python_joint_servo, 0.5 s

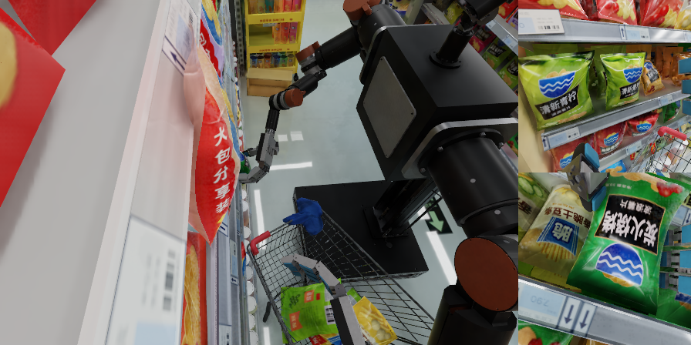R joints 136 -75 -144 -76 -97 -42 59, 492 -182 -383, 90 -33 -30, -38 -91 -14, 86, tips -100 -46 146, -130 -156 145, -100 -169 142, -70 -182 139. L joints -96 -54 -134 90 -121 -128 -47, 389 483 -137, 92 1 -38, 15 -93 33, 144, tips -104 36 147, -157 205 127, -127 222 126, -94 234 127. Camera 484 542 583, -5 -56 -83, -100 9 0
right.servo_j([2.381, -1.315, -2.508, -1.329, -1.698, -0.729, 1.027])
right.gripper.move(0.086)
right.move_thumb(-0.100, -0.046, 0.146)
right.move_index(-0.130, -0.156, 0.145)
right.move_middle(-0.100, -0.169, 0.142)
right.move_ring(-0.070, -0.182, 0.139)
left.servo_j([-1.675, -0.946, -2.339, 1.562, -2.114, -2.241, -0.815])
left.gripper.move(0.144)
left.move_thumb(-0.104, 0.036, 0.147)
left.move_index(-0.157, 0.205, 0.127)
left.move_middle(-0.127, 0.222, 0.126)
left.move_ring(-0.094, 0.234, 0.127)

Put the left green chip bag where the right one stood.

right.servo_j([2.393, -1.338, -2.536, -1.245, -1.645, -0.618, 0.865])
right.gripper.move(0.084)
right.move_ring(-0.070, -0.183, 0.139)
left.move_thumb(-0.105, 0.035, 0.147)
left.move_middle(-0.127, 0.221, 0.126)
left.move_ring(-0.095, 0.235, 0.127)
